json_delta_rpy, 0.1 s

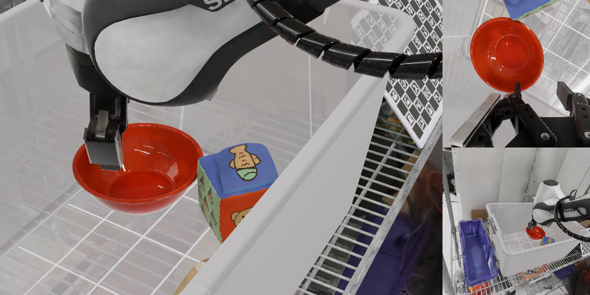R 803 -43 145, 22 -19 -96, -46 84 -28, 53. Camera 395 404 576, 42 -68 -59, -85 -52 0

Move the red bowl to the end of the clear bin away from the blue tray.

{"arm": {"position": {"x": -2.5, "y": 2.6, "z": 18.5}}}
